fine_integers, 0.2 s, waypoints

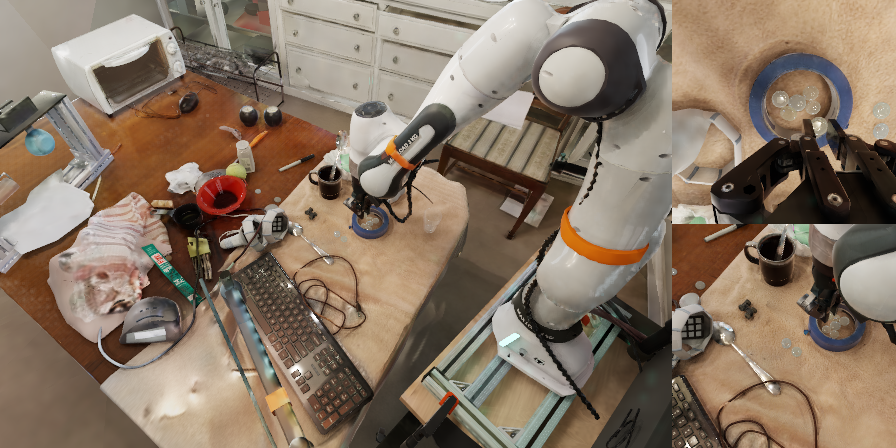R 488 59 63, -2 -1 -100, 0 100 -1, 16. Camera 37 560 888, 45 -40 -80, -66 -75 0
48768,5887,6295,31,-31256,139,1622

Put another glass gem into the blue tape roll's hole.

46467,4183,5295,-154,-31372,55,7
